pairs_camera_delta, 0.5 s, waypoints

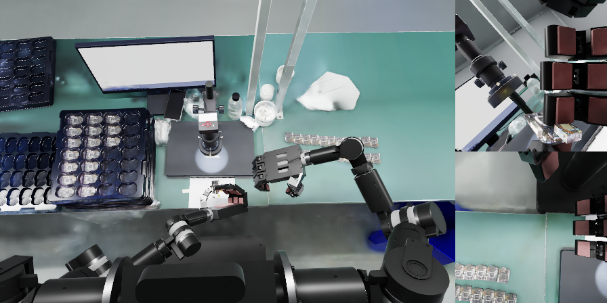R 203 135 1266, -28 93 23, -48 -34 81, 74, tips -31 89 163, -12 167 191, -17 191 168, -15 210 139. L -25 127 1403, -20 -32 93, -90 44 -4, 0, tips -14 -101 156, -23 -89 112, -29 -107 89, -29 -126 65. Camera 1466, 1 -34 -94

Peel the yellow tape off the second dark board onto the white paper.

R: position x=-5 y=-1 z=+1 rotation rx=+0.0 ry=+0.1 rz=+0.0 thumb thumb_x=+0 thumb_y=+0 thumb_z=+0 index index_x=+1 index_y=+0 index_z=+0 middle middle_x=+0 middle_y=+0 middle_z=+0 ring ring_x=+0 ring_y=+0 ring_z=+0 | L: position x=+1 y=+3 z=+9 rotation rx=+0.8 ry=-3.3 rz=+2.8 thumb thumb_x=+0 thumb_y=+0 thumb_z=+1 index index_x=+0 index_y=+0 index_z=+0 middle middle_x=+1 middle_y=+1 middle_z=-1
